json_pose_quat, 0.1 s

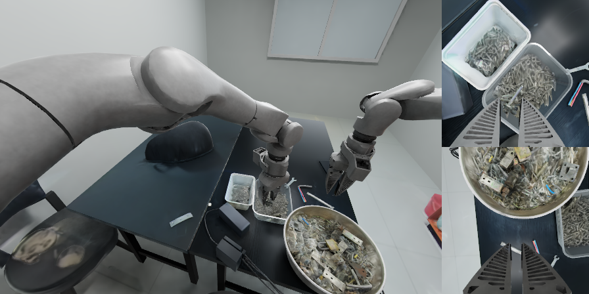R 499 -401 137, 0 0 -100, 35 94 1, 20. L 494 -161 90, 7 -6 -100, 46 -88 8, 38. Base. Camera 52 23 669, 81 0 -59, 0 -100 0
{"right": {"position": [0.499, -0.401, 0.137], "rotation": [0.001, 0.175, 0.984, 0.002], "gripper": 0.020}, "left": {"position": [0.494, -0.161, 0.090], "rotation": [0.036, 0.970, 0.238, 0.029], "gripper": 0.038}, "base": [0.000, 0.000, 0.000]}

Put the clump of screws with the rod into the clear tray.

{"right": {"gripper": 0.022}, "left": {"position": [0.494, -0.162, 0.080], "rotation": [0.036, 0.970, 0.237, 0.028], "gripper": 0.028}, "base": [0.000, 0.000, -0.001]}
